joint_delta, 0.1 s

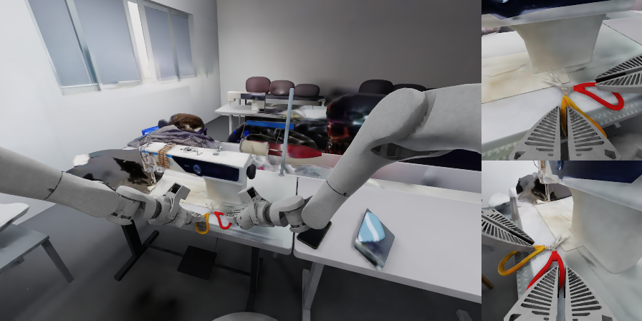R joints 32 -9 -163 -96 121 37 -8, 474 74 18, 56 61 -56, 73 -68 0, 10. L joints -39 57 154 -107 -95 -4 8, 463 187 18, 60 -38 -71, -54 -84 0, 10. Base. Camera -124 24 581, 89 0 -46, 0 -100 0

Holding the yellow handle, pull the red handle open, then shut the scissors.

R486483490585484471624494 L500500500500500500500495 B500500500
